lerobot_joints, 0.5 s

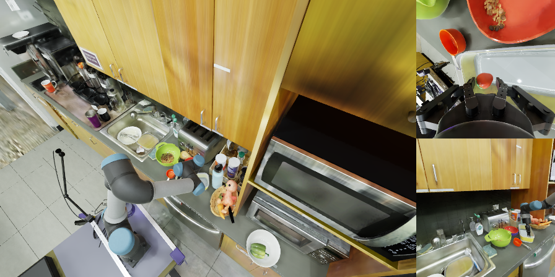R joints -199 -67 109 -107 -83 -55, 471 11 43, -36 26 -90, 48 -77 -41, 53. Camera 80 -481 1316, 51 36 -78, 58 -81 0
{"j1.pos": -199.2, "j2.pos": -67.1, "j3.pos": 109.4, "j4.pos": -106.9, "j5.pos": -82.8, "j6.pos": -54.9, "grip.pos": 62}

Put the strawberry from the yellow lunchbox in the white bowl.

{"j1.pos": -199.0, "j2.pos": -66.6, "j3.pos": 110.6, "j4.pos": -108.4, "j5.pos": -82.7, "j6.pos": -54.7, "grip.pos": 58}
